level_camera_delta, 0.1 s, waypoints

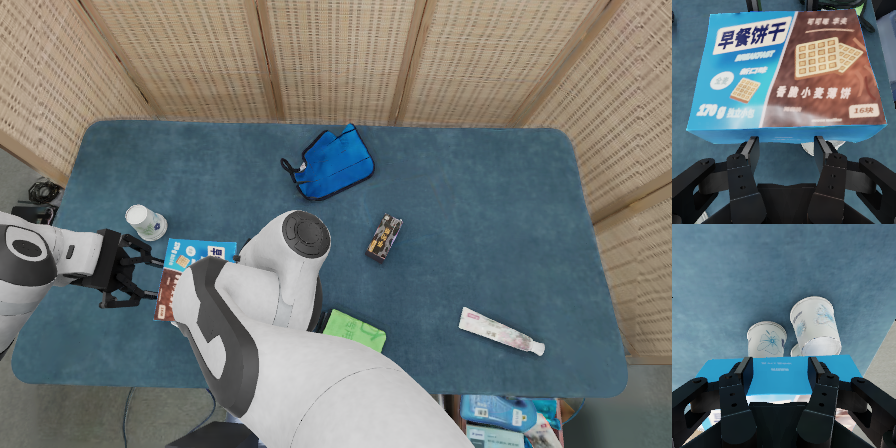R -182 730 153, -47 88 -1, -2 -2 -100, 50. L -344 719 157, 49 87 -1, -4 1 -100, 50. Camera 873, 2 93 36, 100 -2 0

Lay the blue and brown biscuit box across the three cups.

R488492484503500504499 L502504482498496499501
